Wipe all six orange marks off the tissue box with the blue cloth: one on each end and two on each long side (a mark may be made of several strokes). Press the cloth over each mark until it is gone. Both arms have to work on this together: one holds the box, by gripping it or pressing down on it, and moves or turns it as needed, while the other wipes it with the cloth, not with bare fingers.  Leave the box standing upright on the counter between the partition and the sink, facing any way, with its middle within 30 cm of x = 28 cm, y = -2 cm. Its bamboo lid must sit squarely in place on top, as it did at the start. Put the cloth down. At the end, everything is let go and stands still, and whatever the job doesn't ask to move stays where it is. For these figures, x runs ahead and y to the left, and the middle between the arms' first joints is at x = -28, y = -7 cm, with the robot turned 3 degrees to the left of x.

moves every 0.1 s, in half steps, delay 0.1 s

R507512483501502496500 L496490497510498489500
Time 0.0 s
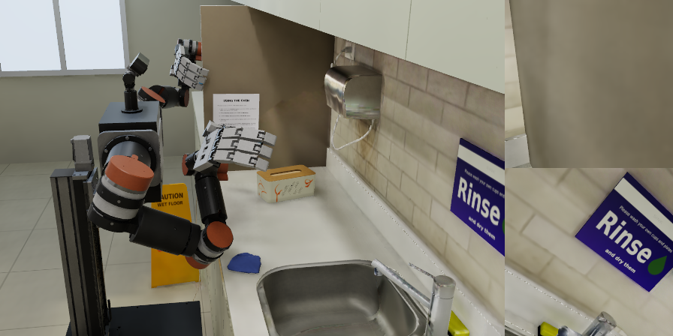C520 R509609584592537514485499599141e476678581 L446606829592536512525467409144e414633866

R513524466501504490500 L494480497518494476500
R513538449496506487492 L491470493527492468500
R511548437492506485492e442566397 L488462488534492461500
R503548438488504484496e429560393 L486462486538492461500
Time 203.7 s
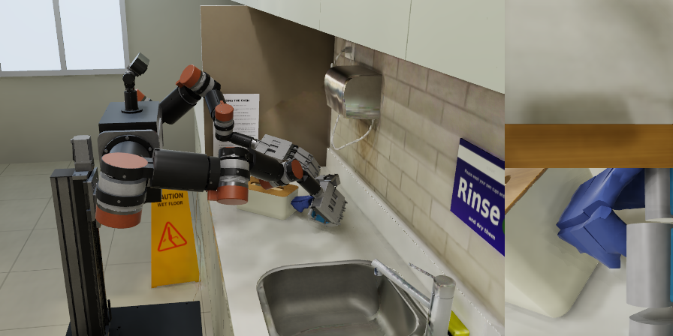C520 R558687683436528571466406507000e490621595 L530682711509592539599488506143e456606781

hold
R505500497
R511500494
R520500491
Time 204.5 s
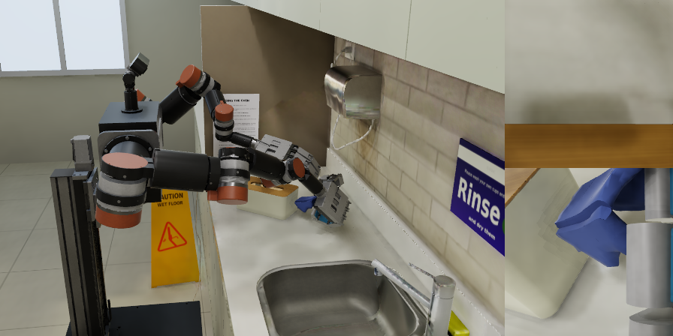C520 R561687678442535574465408517000e488617598 L530682711509592539599488506143e456606781

R486506443460524484500
R482506445458518482500
R479514450460516482500
R477520450460514480500
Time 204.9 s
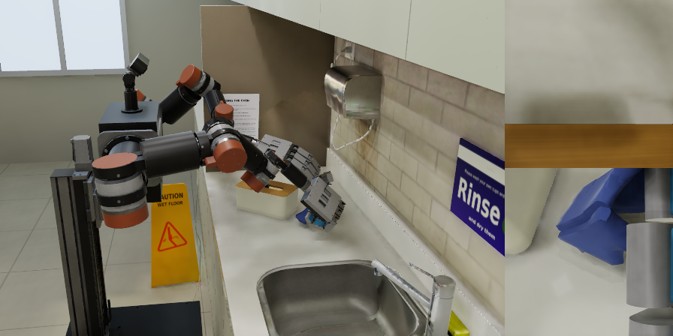C520 R558690666461563567460423550000e478603606 L530682711509592539599488506143e456606781

R474522454460510480500
R474526454459500476500e480498527
R475526462461492474500e489506517
R473530462463490476500
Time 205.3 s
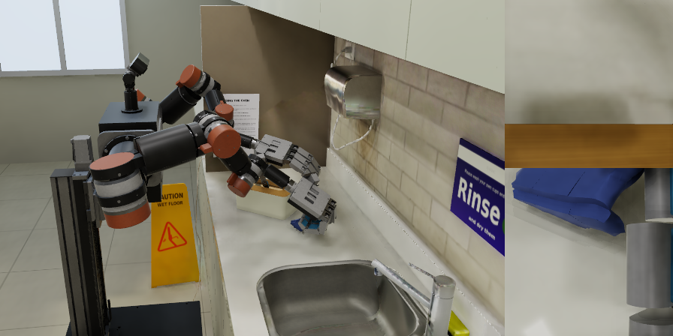C520 R553695655477586545449450570000e472602614 L530682711509592539599488506143e456606781

R475530462463488474500
R480526469467484479500e507522507
R481524477474482484500
R486518482480486487500
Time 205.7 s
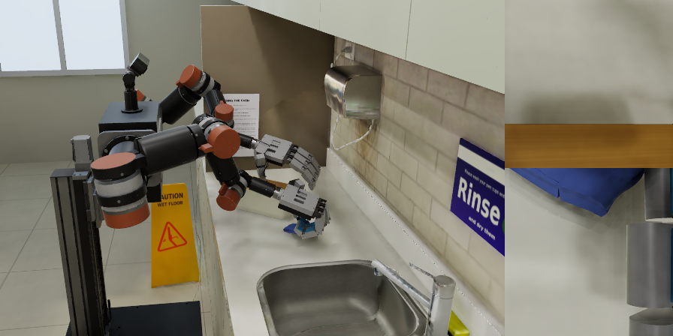C520 R548700648489597521435477572000e472606617 L530682711509592539599488506143e456606781

R492514487483490489500e518520490
R495508493493496495500e516514488
R498506500
R500500500
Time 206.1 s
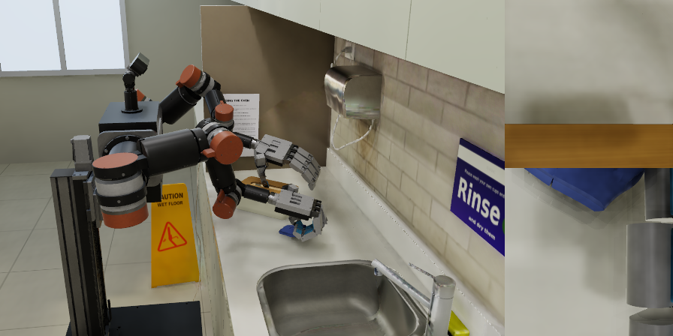C520 R547702647493599513431486571000e473608616 L530682711509592539599488506143e456606781

hold
hold
hold
hold
R500502500500500500523 L500496500
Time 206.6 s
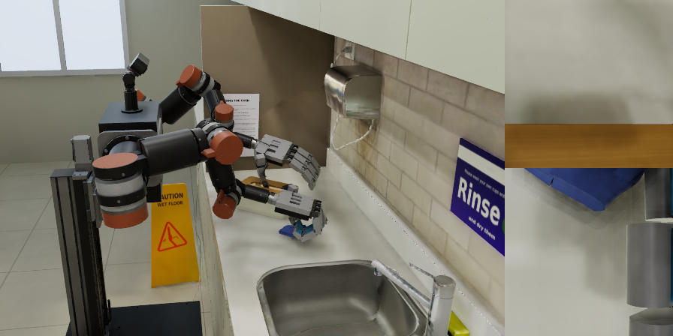C520 R547702647493599513431485571000e474608616 L530682711509592539599488506143e456605781

R500504500500500500523 L500490500
R500500500500500500536e522508477 L502472500
R500496500500500500526e529506468 L502458502
R498480498502500502538 L500448502
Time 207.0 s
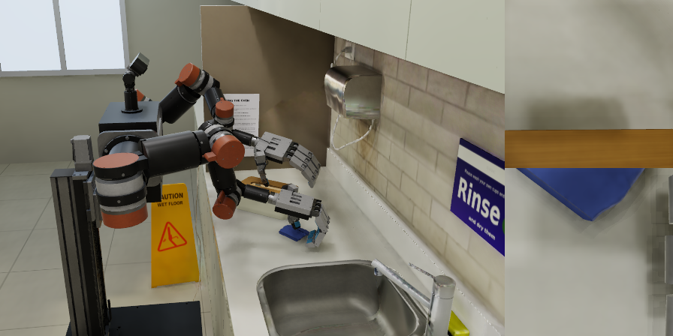C520 R547702647493599513431486571044e476608613 L530677711509592539599488506143e454601781

R499462496502500500529 L499442504
R497440490500500498540e508460461 L494446513500494500500e470448496
R492424483500500500530e510448447 L487450520500490500500e467446493
R489424476502502500540 L484454530500490498500
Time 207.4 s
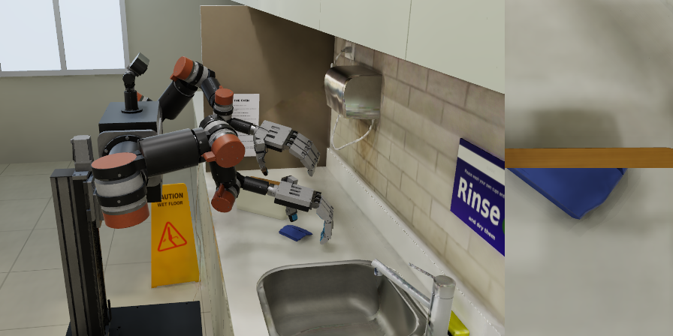C520 R546690645492599513431485570098e477601606 L528666714507592539599488510143e450593782

R488428472500500500529 L479458533500490498500
R491446476500500500524e498462457 L482464530500490500500
R494460483502500500515e504478460 L484466526500490500500e468460497
R496482489502500500506 L487474520500494498500e469464493
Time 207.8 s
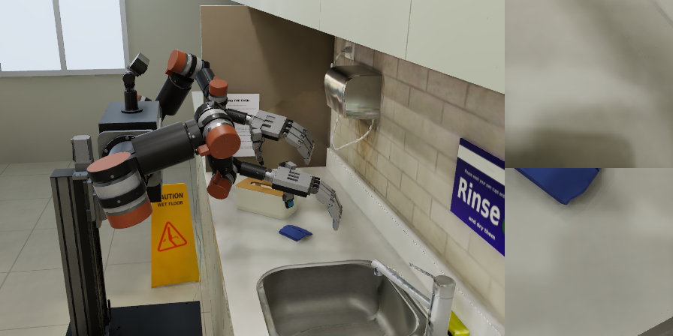C520 R544679640492599513431485571136e476592599 L524659720504592539598488517143e445586783

R499490494 L491478519500496498500
R498496498 L495488509
L498496502
hold
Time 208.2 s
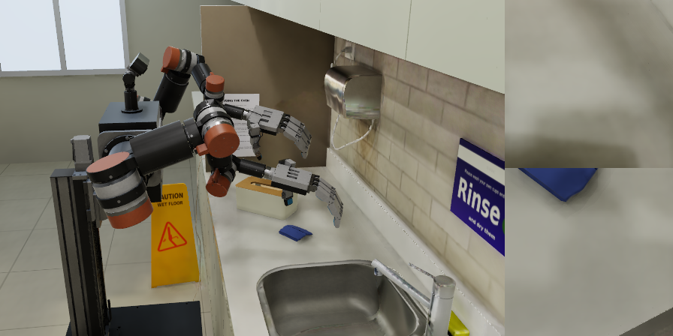C520 R543677639493599514431485570139e475590596 L522656722504592540597488519143e441581783

hold
hold
hold
hold
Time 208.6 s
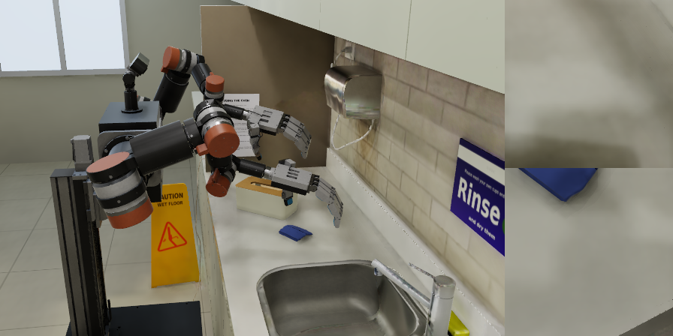C520 R543677639493599514431485570139e475590596 L522656722504592540597488519143e441581783

hold
hold
hold
hold
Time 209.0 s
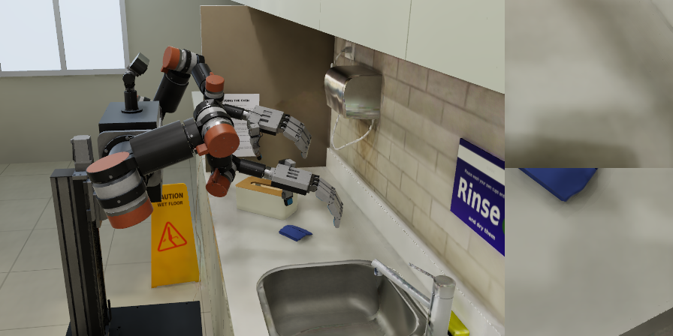C520 R543677639493599514431485570139e475590596 L522656722504592540597488519143e441581783

hold
hold
hold
hold
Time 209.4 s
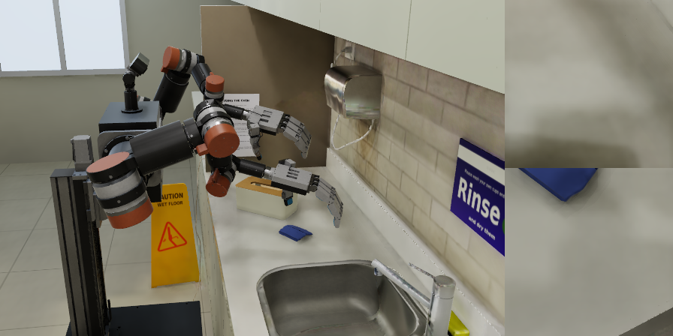C520 R543677639493599514431485570139e475590596 L522655722504592540597488519143e441581783

done
